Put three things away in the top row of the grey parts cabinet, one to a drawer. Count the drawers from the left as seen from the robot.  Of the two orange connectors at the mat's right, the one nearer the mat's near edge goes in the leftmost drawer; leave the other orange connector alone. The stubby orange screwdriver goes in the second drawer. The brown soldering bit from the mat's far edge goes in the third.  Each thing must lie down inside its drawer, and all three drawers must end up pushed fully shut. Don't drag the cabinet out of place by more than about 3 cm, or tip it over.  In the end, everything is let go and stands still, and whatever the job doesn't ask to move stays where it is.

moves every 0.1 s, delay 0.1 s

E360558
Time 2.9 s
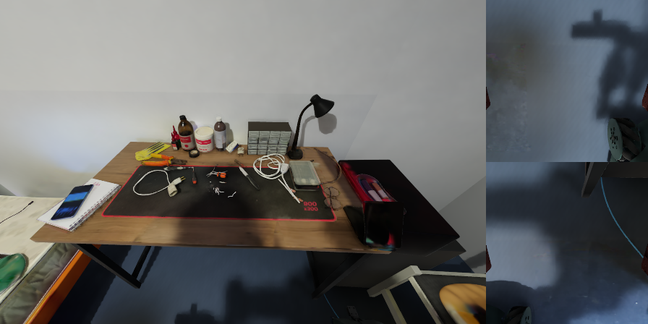C540 R598721276499594533600502497086e604629183 L396727254500596529600500500086e390623168 E497542

L497500500 E360558
L498500500 E404522
E474501
hold
L499500499
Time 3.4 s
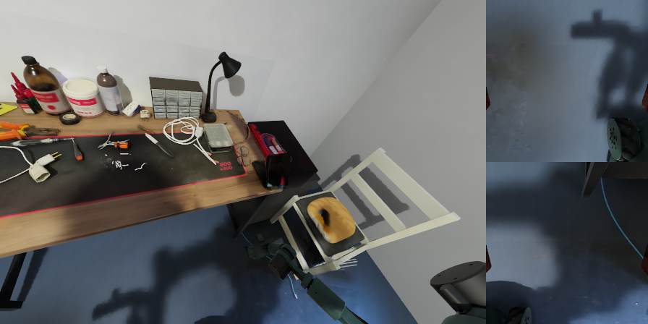C546 R578721311486594530593502537086e622628228 L402726210489596527592500540086e431622129 E472552

R508496504501502500500e505499500
R530487514503506500500e520495500
R556472526506510500500e538489500
R574454536508513501500e553481501
R582435542511513501500e563471503
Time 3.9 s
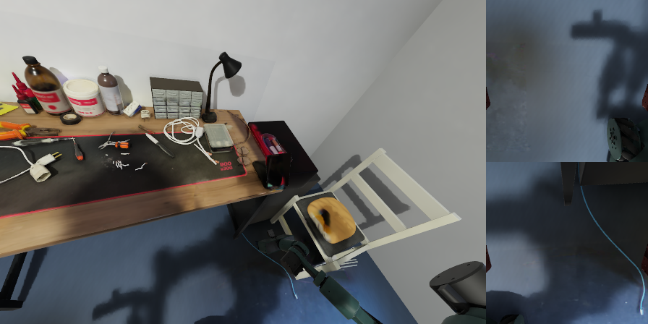C546 R595712319489592537596500527086e633624228 L402726210489596527592500540086e431622129 E472552

R577419543513511501500e567462504
R562407541514508503500e565454507
R542402536514504504500e559449510
R521405528512500503500e550449513
R506420518509497502500e539454514
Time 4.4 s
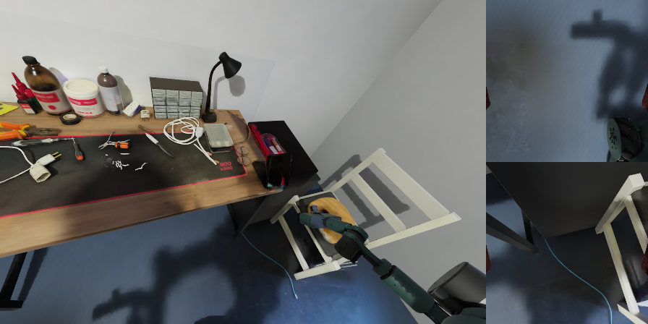C546 R627665339492580559599502511086e665604231 L402726210489596527592500540086e431622129 E472552

R496439511506496502500e527463512
R494465505503497502500e514478507
R498487502e506491502
hold
hold
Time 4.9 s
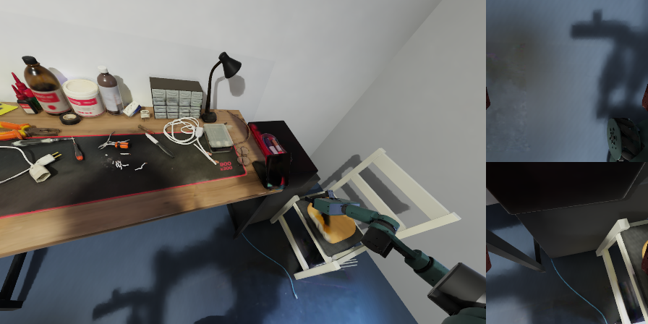C546 R626642344487574566599504516086e676589235 L402726210489596527592500540086e431622129 E472552

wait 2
R502499500e501499500
R508496502500502499500e504493502
R515493505500503498500e509484507
R522489508500503496500e513475511
R527484512499504495500e515467515
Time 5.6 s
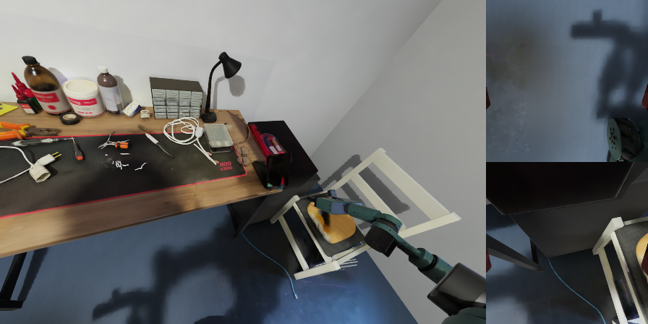C546 R630641345490575565599502513086e678584237 L402726210489596527592500540086e431622129 E472552

R529478516500505495500e516459520
R529473519501505495500e515452522
R526468522501505494500e512446527
R521462526502505494500e507441532
R514457530502504494500e501437536
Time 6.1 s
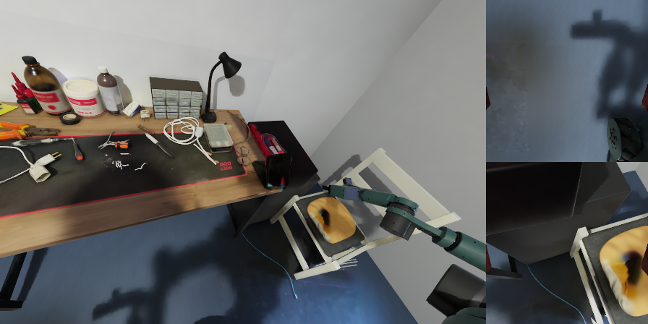C546 R645627354503575566600493502086e685560249 L402726210489596527592500540086e431622129 E472552

R504455533503503495500e494436540
R492454535504502496500e486436542
R479455535504501496500e477437545
R466457535504500497500e468440547
R454464532503499499500e459444547
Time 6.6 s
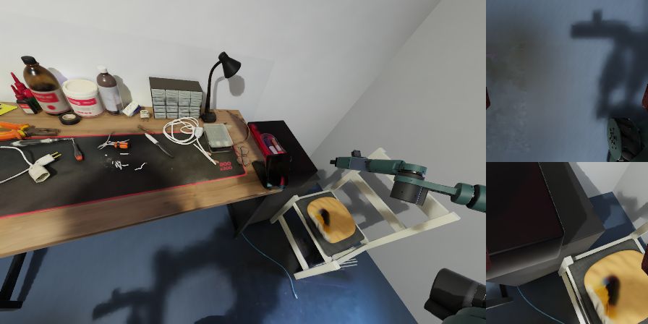C546 R642603372512570570599487495086e679527271 L402726210489596527592500540086e431622129 E472552

R444469528503498500500e454452544
R434475524502497501500e449459542
R426481519502496502500e444464540
R423490511501495502500e441471535
R422497504500495503500e441478531
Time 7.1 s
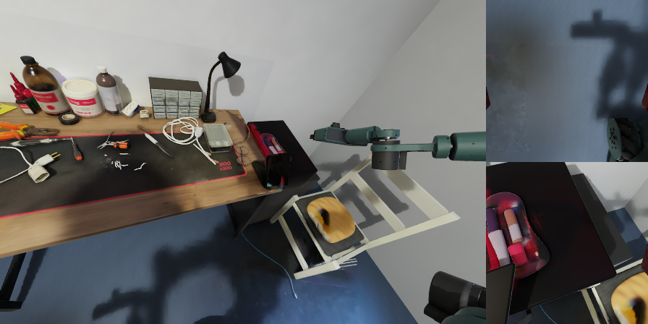C546 R609590386508567573599490498086e654504293 L402726210489596527592500540086e431622129 E472552

R425502498499496504500e445485525
R430506493498495504500e448489521
R436509489498495503500e452493516
R445509487498496502500e458496513
R456509488498497502500e466498509
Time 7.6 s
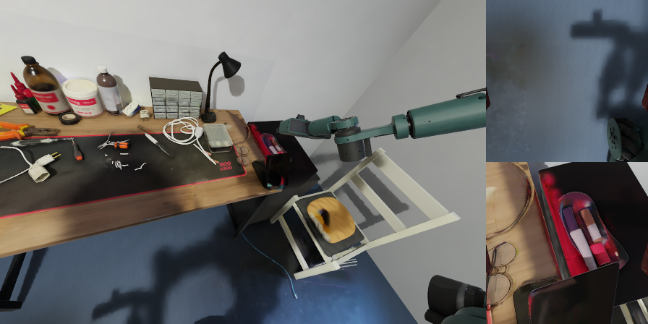C546 R572592384498569572600497506086e627497306 L402726210489596527592500540086e431622129 E472552

R470507490498498502500e477499506
R482505494e487500503
R493502498e495500501
hold
hold
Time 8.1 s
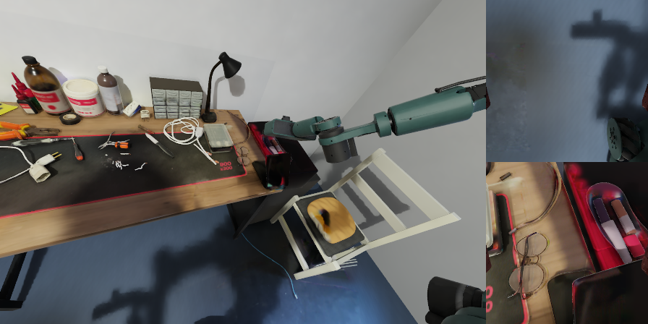C546 R560594380494571570600500508086e617497309 L402726210489596527592500540086e431622129 E472552

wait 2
B505502503
B509504506
B513506509
B516508511
B517509512
B518509513
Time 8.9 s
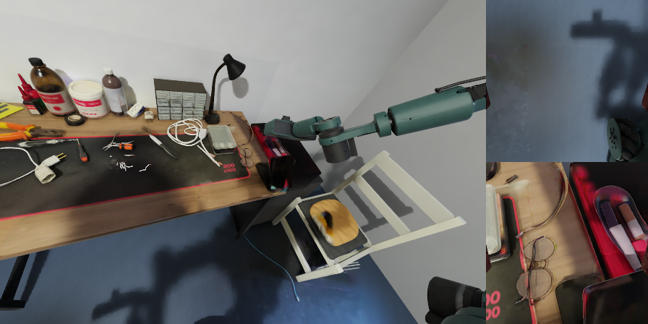C546 R558596381494571570600500509086e615498310 L400727210489596527591500541086e429624129 E472552

B518509513
B518508513
B517508513
B517508513
B517508512
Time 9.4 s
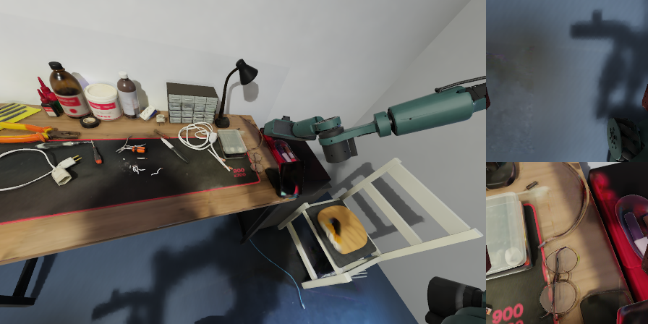C546 R560594383495571570600500508086e616496311 L401726213489596527592500540086e429622131 E472552

B517508512
B517509512
B517509513
B517509513
B518508513
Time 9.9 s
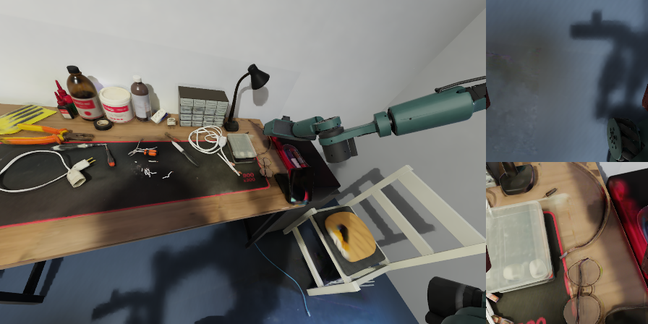C546 R558593383494571570600500509086e615495311 L401725211489596527591500541086e430621130 E472552

B518508513
B518508512
B518508512
B517509512
B517508513
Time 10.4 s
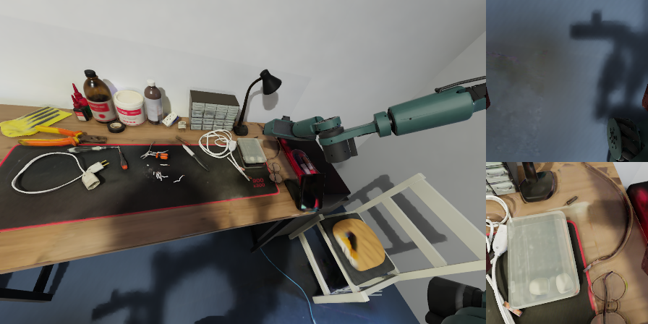C546 R557591380494571570600500509086e614493308 L400723209489596527591500540086e429619128 E472552

B517509513
B517508513
B517508513
B517508512
B517508512
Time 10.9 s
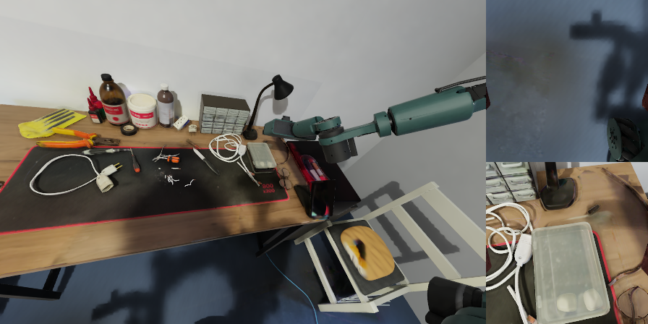C545 R558587387494571570600500509086e616489315 L402719215488596527591500541086e431615134 E472552

B518508512
B518509513
B518509513
B518509513
B517508513
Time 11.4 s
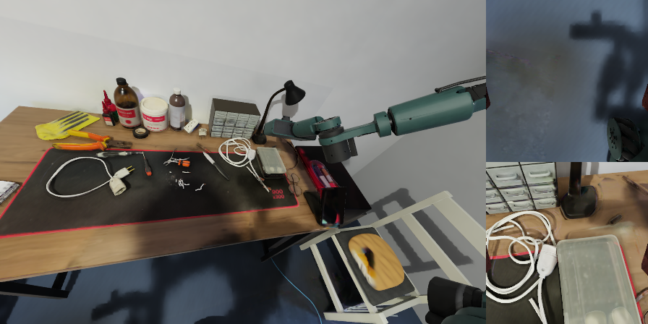C545 R558589385493571570599500511086e617491315 L404721211488596527591500542086e435617130 E472552

B517508513
B517508513
B517508512
B517508512
B518508512
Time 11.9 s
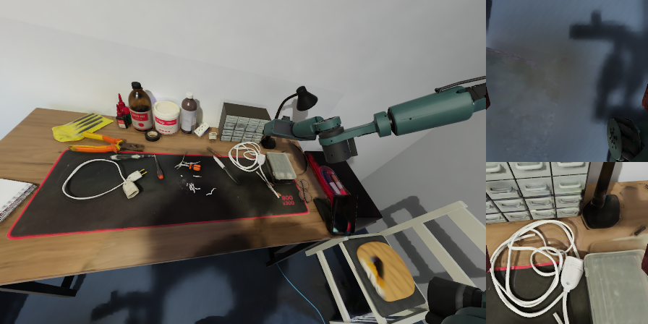C546 R558592381495571570600500507086e615494308 L399724212489596527592500539086e427620130 E472552

B517508513
B518508513
B518509513
B518509513
B517509512
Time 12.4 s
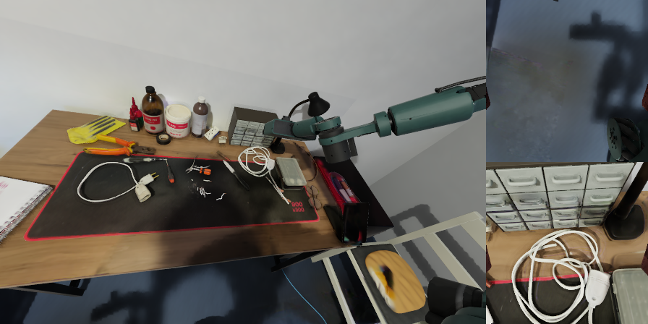C546 R557592383495571570600500508086e614494310 L399724213489596527592500540086e427620131 E472552

B517508512
B517508513
B517508513
B518508513
B518508512
